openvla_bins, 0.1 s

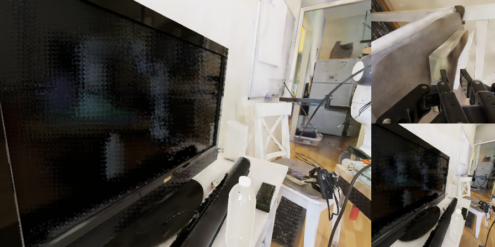R 685 316 1025, -27 25 93, -7 -97 24, 23. Camera 410, 4 -97 -22

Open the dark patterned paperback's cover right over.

127 127 130 127 128 129 78
